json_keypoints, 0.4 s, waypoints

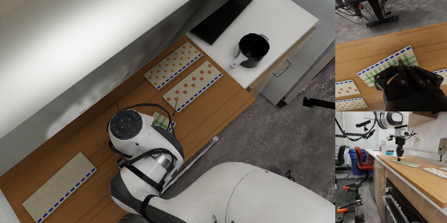R 517 86 61, 1 2 -100, 22 98 2, 0. Camera 325 141 907, 28 -26 -93, -68 -73 0
{"arm": {"points": [515.9, 84.5, 181.4, 514.7, 76.5, 61.3, 519.1, 96.4, 61.6]}}

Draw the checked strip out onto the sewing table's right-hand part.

{"arm": {"points": [478.1, 47.0, 164.7, 471.2, 39.0, 44.7, 482.1, 55.8, 44.6]}}
